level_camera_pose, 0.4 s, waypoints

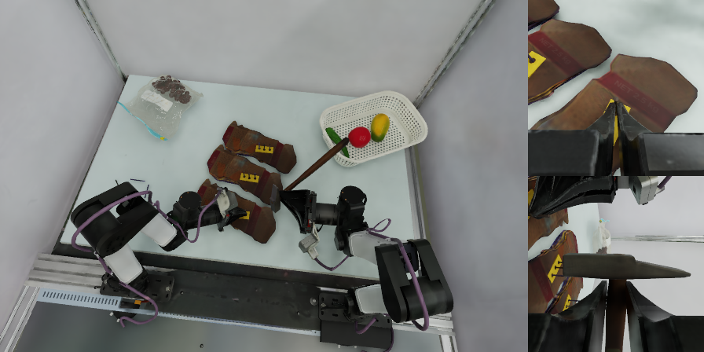R 70 788 340, -99 8 13, -8 -100 3, 20. L -47 904 340, 91 27 32, 34 -1 -94, 2. Camera 955, 2 89 46, 100 -2 0
R517697335401508513492400503020 L488726335591527532534499406002

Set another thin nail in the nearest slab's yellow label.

R517697335401508513492400503000 L488726335591527532534498406030
